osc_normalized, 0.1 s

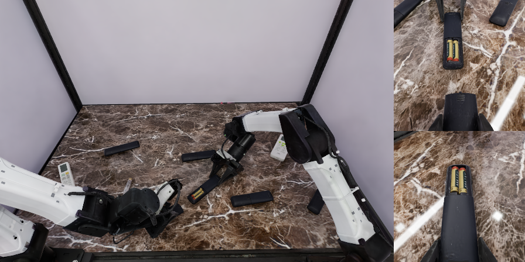R 284 -68 13, -57 60 -56, 72 69 -1, 37. L 134 71 60, 50 -54 -68, -74 -67 -1, 36. Camera -174 -20 663, 73 3 -68, 4 -100 -1

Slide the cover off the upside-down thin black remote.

[0.000, 0.000, 0.000, 0.000, 0.000, 0.000, 1.00, 0.001, 0.004, -0.001, -0.002, -0.001, 0.003, 1.00]
